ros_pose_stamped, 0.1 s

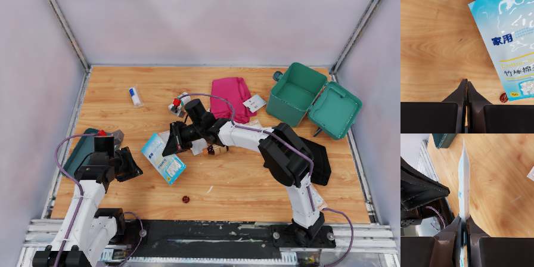R 257 156 105, -7 88 -48, 42 -41 -81, 4. L 195 246 85, 54 -27 -80, 19 -88 43, 0. Camera -170 18 979, 50 2 -87, 2 -100 -1
right_pose: {position: {x: 0.2575, y: 0.1564, z: 0.1054}, orientation: {x: -0.836, y: -0.200, z: -0.082, w: 0.505}}
right_gripper: {position: 0.0041}
left_pose: {position: {x: 0.1951, y: 0.2461, z: 0.0849}, orientation: {x: 0.936, y: 0.151, z: 0.258, w: 0.188}}
left_gripper: {position: 0.0000}

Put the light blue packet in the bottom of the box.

right_pose: {position: {x: 0.2652, y: 0.1446, z: 0.1099}, orientation: {x: -0.843, y: -0.186, z: -0.089, w: 0.497}}
right_gripper: {position: 0.0000}
left_pose: {position: {x: 0.1951, y: 0.2462, z: 0.0849}, orientation: {x: 0.936, y: 0.150, z: 0.258, w: 0.188}}
